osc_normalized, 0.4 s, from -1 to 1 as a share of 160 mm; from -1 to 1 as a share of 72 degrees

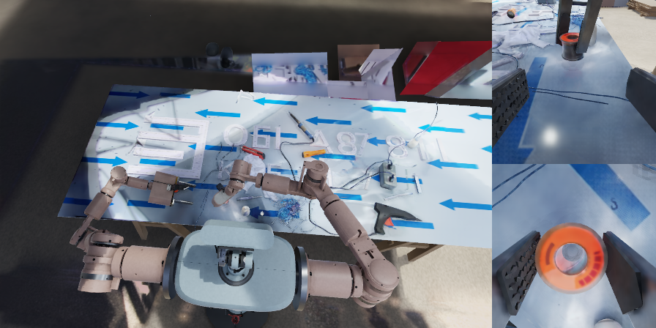R 384 106 55, 21 23 -95, 71 -70 -1, 47. L 376 255 82, 0 -94 -34, -100 0 0, 80. Camera -108 -20 1301, 48 2 -88, 7 -100 2

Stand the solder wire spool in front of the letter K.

[0.025, -0.017, -0.120, -0.001, -0.005, 0.000, 0.02, 0.000, 0.000, 0.000, 0.000, 0.000, 0.000, -0.99]
